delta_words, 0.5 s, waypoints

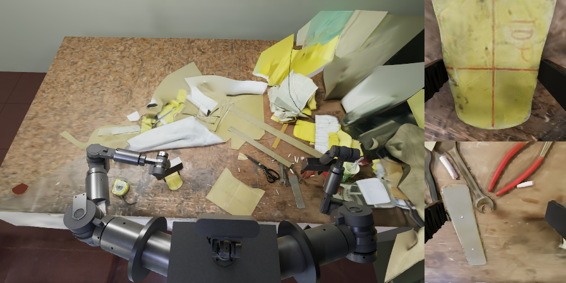R 586 1326 521, -2 100 2, 100 2 -3, 96. L -247 1397 522, 1 100 0, 87 -1 49, 87. Camera 1419, 0 88 48, 100 0 0

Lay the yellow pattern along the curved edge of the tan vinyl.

L up 20 tipaway 0 close 11
